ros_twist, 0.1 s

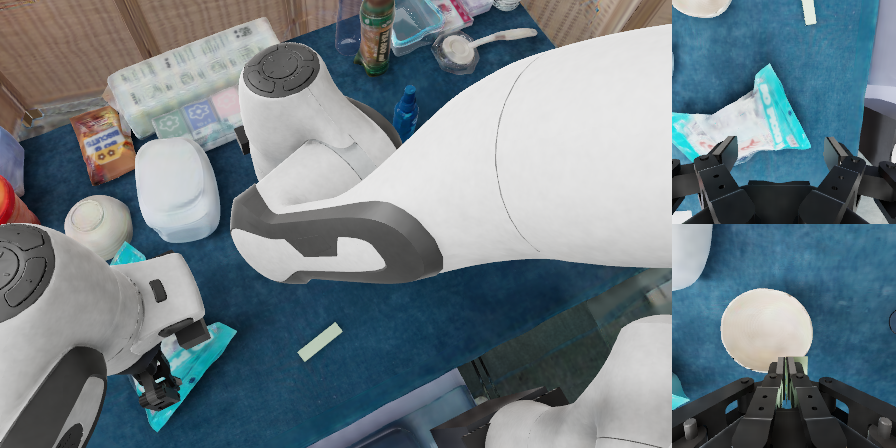R 428 -71 136, -1 2 -100, 0 -100 -2, 2. L 310 154 207, 1 1 -100, -100 -3 -1, 75. Camera 136 4 836, 35 -16 -92, -42 -91 0

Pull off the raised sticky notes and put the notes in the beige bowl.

right_twist: {linear: {x: 0.015, y: 0.042, z: -0.089}, angular: {x: 0.00, y: 0.00, z: 0.00}}
right_gripper: {position: 0.000}
left_twist: {linear: {x: 0.011, y: 0.067, z: 0.035}, angular: {x: 0.00, y: 0.00, z: 0.00}}
left_gripper: {position: 0.076}
